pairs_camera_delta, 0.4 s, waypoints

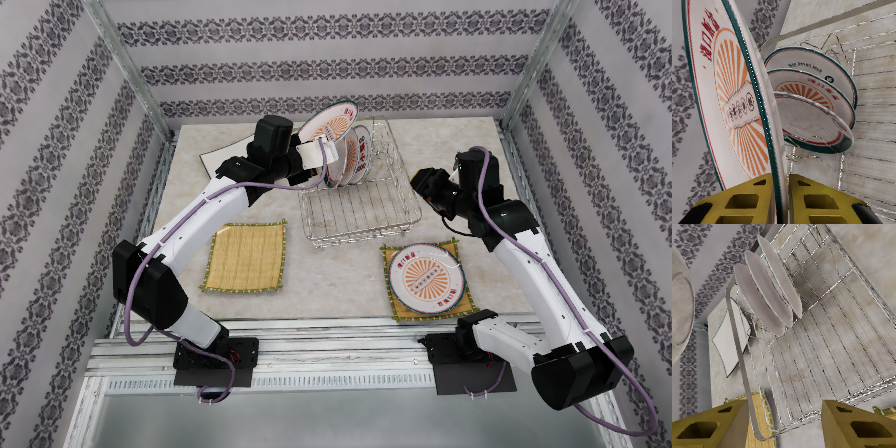R 189 -83 820, -40 -31 86, 69 52 50, 34. L -50 -163 865, 49 -32 81, 33 93 17, 4. Camera 939, -2 -51 -86

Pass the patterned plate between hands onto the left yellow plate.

R: position x=-88 y=+47 z=-15 rotation rx=-15.4 ry=-20.3 rz=+2.2 grip=+2 | L: position x=-22 y=+67 z=-21 rotation rx=+19.3 ry=-3.5 rz=+32.7 grip=-4
